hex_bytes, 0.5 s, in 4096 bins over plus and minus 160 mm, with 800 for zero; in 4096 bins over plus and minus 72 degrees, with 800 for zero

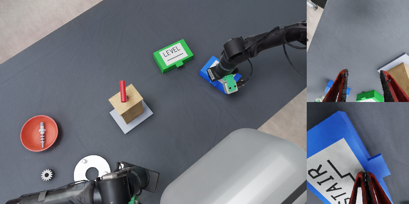R 256 861 351, 0 100 1, -94 1 -35, 0. L -24 706 -6, 23 96 18, -94 17 28, 42. Camera 919, 0 96 28, 100 0 0

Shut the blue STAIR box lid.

96779542F7F77FF800FFF800800800800800800959
